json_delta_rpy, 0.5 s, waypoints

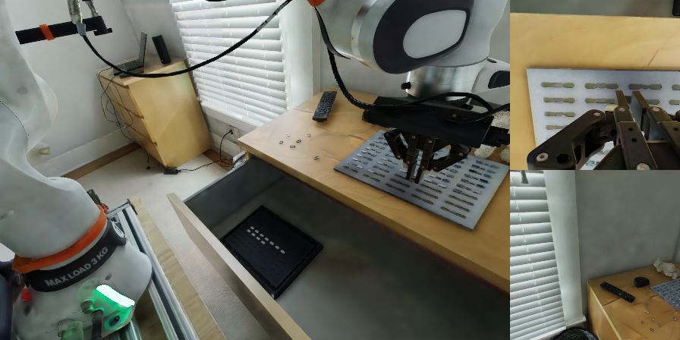R 552 -259 61, 3 -1 -100, -8 100 -2, 12. Camera 121 -403 407, 40 69 -60, 79 -60 -16

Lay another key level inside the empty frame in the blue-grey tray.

{"arm": {"position": {"x": 50.3, "y": -42.5, "z": -4.8}, "rotation": {"roll": 0.9, "pitch": 1.5, "yaw": -0.5}}}
